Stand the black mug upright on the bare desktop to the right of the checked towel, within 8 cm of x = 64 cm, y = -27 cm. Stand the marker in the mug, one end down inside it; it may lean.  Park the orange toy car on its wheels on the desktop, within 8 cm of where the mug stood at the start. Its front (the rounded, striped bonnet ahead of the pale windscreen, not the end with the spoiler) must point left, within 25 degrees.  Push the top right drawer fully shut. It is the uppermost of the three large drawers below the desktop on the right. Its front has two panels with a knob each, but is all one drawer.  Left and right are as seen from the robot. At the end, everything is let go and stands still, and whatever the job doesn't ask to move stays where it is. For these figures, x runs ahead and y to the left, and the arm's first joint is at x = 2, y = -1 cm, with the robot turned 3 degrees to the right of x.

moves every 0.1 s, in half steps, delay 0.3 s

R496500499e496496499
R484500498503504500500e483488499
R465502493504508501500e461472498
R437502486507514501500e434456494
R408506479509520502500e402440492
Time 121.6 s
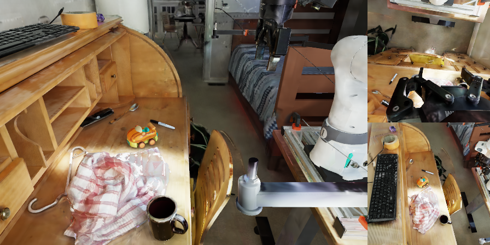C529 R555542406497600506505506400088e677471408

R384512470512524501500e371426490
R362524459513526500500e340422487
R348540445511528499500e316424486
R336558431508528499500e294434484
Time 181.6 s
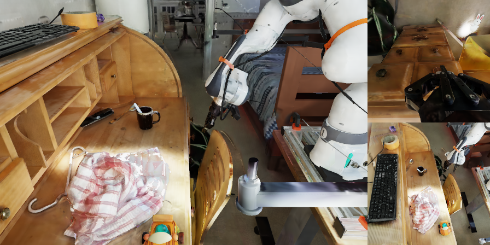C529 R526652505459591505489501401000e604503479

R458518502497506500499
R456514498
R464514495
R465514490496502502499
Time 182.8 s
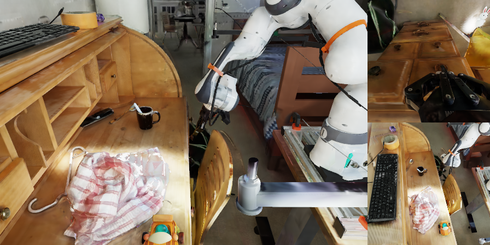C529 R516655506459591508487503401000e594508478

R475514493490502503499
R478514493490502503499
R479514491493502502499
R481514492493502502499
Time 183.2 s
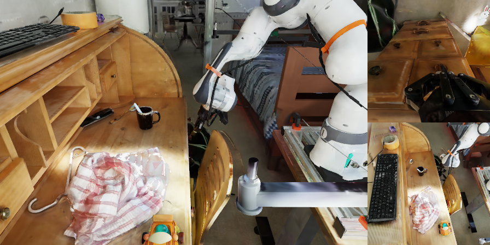C529 R514655506459591509487504401000e592508477

R485514493
R491514493
R498514493
R499514492
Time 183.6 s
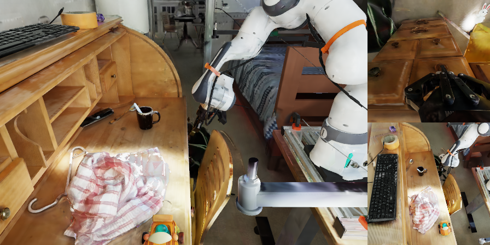C529 R512655506459591507487501401000e592508477

R499514492
R499514492
R499514492
R499514492
R499514492
R499514492
R499514492
R499514492
R518508494498500499514
R536504493
R562486492497500500533
R585464492499498502524
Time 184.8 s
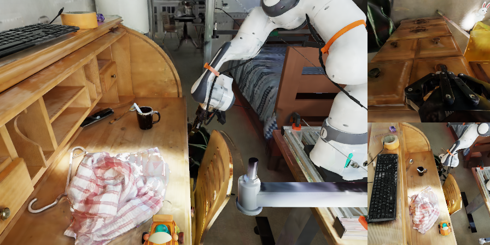C529 R511655506458591506486501401002e592509477

R595432493502498501540
R597404492503496500540
R575412488506494499540
R555430482506492499540
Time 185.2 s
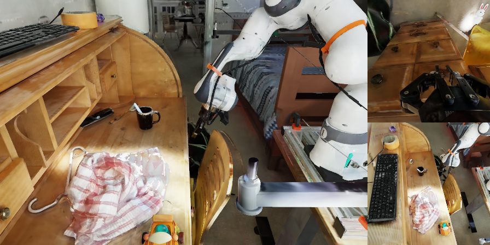C529 R517656506459591505484498401026e595508478

R537454475504490498539
R528472474504490498530
R523480477502492497521
R522480482504492498512
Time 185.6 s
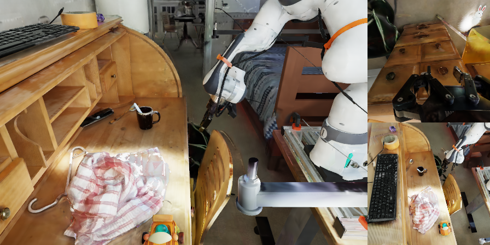C529 R524647508458590506482498402062e604501478

R521482486503494500500
R519486489
R515492494
R507498498
